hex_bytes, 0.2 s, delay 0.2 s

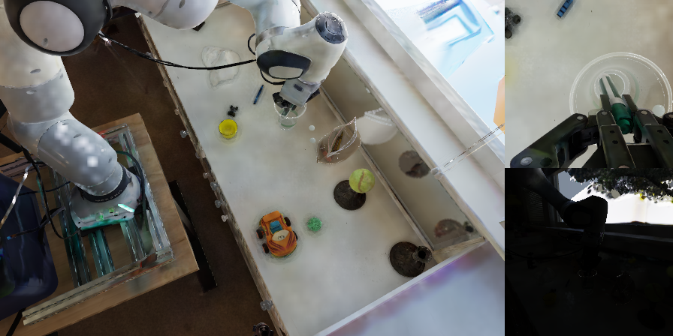R 111 768 539, -12 98 17, 96 7 29, 18. Camera 877, 0 91 40, 100 0 0

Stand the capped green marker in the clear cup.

800800800800800800A4A
